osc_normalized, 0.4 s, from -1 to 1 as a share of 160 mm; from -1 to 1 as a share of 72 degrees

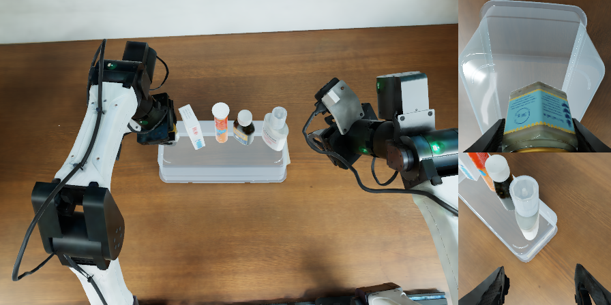R 323 -150 269, 47 42 -78, 66 -75 0, 47. L 391 150 142, 1 -26 -96, 100 2 0, 40. Camera 42 34 909, 36 -2 -93, -5 -100 0

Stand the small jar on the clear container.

[0.000, 0.000, 0.000, 0.000, 0.000, 0.000, 0.09, -0.002, -0.006, -0.069, 0.000, 0.000, 0.000, 0.36]
